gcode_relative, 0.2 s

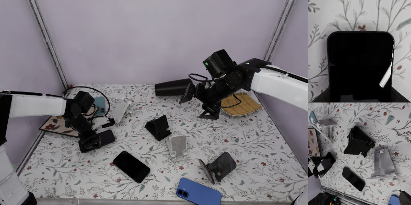R 327 -119 217, 28 51 -82, -19 -80 -56, 95. L 319 274 35, 15 -22 -96, -88 -48 -3, 72. Camera -172 1 668, 76 3 -65, 3 -100 -1

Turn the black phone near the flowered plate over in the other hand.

T1 G91 G1 X3.3 Y13.6 Z8.0 A3.5 B3.5 C0.7 S94.6
T2 G91 G1 X-1.1 Y-15.2 Z22.7 A0.2 B-5.0 C0.6 S30.4
